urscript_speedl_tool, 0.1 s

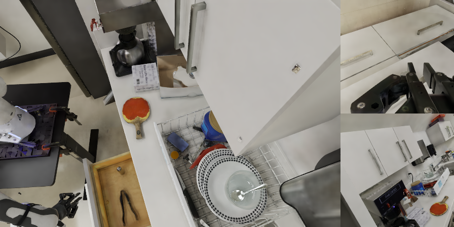R -481 1188 125, 31 73 61, -30 -54 79, 20. Camera 1071, -1 89 45, 100 1 0

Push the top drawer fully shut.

speedl(in_tool([-0.108, 0.002, 0.057, 0.00, 0.00, 0.00]), a=5)
rq_move(195)
